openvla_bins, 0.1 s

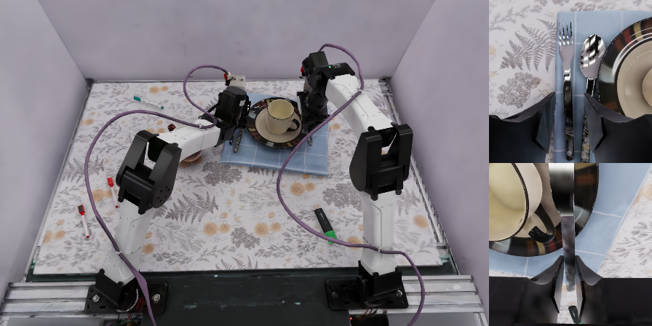R 198 -113 936, -3 23 97, 100 -5 4, 13. L -32 -161 998, 10 -46 88, 99 12 -5, 36. Camera 831, 1 -52 -86

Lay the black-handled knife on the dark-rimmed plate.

128 128 128 128 128 128 0 128 129 129 128 128 128 101
